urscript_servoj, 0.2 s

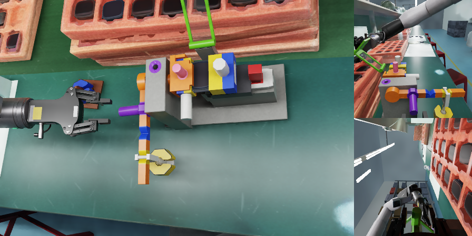R joints 62 29 -86 -40 105 62 68, 492 -30 215, -7 100 -1, 0 -1 -100, 39. L joints -35 77 81 -96 -56 -35 -52, 286 155 150, 7 -97 -24, -100 -7 0, 30. Camera 149 -197 696, 21 34 -92, 8 -94 -34
servoj([1.0755, 0.5037, -1.5072, -0.7045, 1.8349, 1.0852, 1.1863]) # right
rq_move(115) # right
servoj([-0.6190, 1.3383, 1.4189, -1.6689, -0.9741, -0.6096, -0.9126]) # left
rq_move(145) # left

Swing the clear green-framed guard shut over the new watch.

servoj([1.0764, 0.4917, -1.5041, -0.6964, 1.8240, 1.0885, 1.2017]) # right
rq_move(211) # right
rq_move(147) # left
